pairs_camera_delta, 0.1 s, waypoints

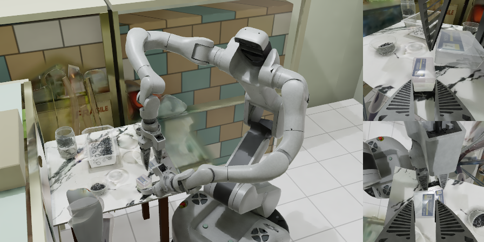R -131 198 1738, 0 83 56, -83 31 -46, 50. L -153 307 1771, -55 22 80, 70 -40 59, 52. Base. Camera 1276, 0 -83 -56

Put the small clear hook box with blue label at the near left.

R: position x=+4 y=-7 z=+4 rotation rx=+0.5 ry=+0.7 rz=+0.8 grip=-11 | L: position x=+0 y=+0 z=+0 rotation rx=+0.1 ry=+0.2 rz=-0.1 grip=-9 | base forward=+0 left=+0 turn_left=+0.0
